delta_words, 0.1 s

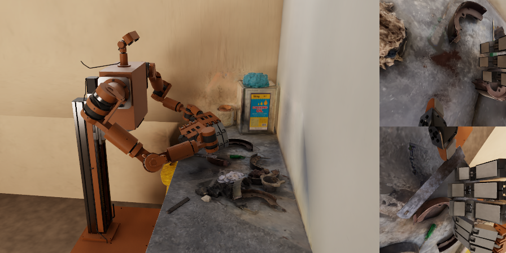R 6 783 1719, 20 98 -3, -51 8 -86, 21, tips -136 -55 128, -133 -94 126, -95 -107 119, -73 -132 106. L 93 832 1991, -7 98 20, 95 13 -30, 114, tips -131 42 141, -208 170 106, -182 201 109, -153 225 98. Camera 871, 0 34 94, 100 0 0

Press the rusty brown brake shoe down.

R right 12 away 5 cw 2 close 1t500500500i500500500r500500500 L right 0 close 1t500500500i500500500m500500500r500500500
